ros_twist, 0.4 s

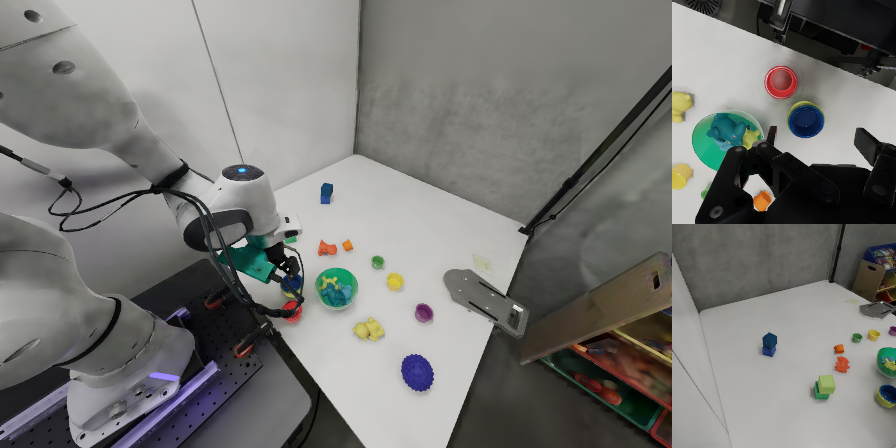R 323 -26 201, 3 2 -100, -32 95 1, 87. Camera 185 -383 734, 53 49 -69, 69 -72 2

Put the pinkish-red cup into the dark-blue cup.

twist: {linear: {x: -0.022, y: -0.048, z: -0.109}, angular: {x: -0.02, y: 0.04, z: 0.03}}
gripper: {position: 0.088}
